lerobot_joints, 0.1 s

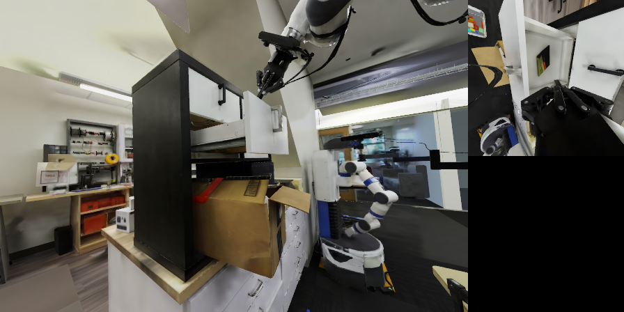R joints 4 -17 -4 -103 -2 127 90, 613 -1 622, 64 0 -77, 77 0 64, 0. Camera 380 524 370, 57 -82 5, -82 -57 -5
{"j1.pos": 4.2, "j2.pos": -16.7, "j3.pos": -3.8, "j4.pos": -103.3, "j5.pos": -1.6, "j6.pos": 127.0, "j7.pos": 90.5, "grip.pos": 0}

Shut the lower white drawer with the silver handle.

{"j1.pos": 3.8, "j2.pos": -26.4, "j3.pos": -3.9, "j4.pos": -114.9, "j5.pos": -2.1, "j6.pos": 131.5, "j7.pos": 90.1, "grip.pos": 0}
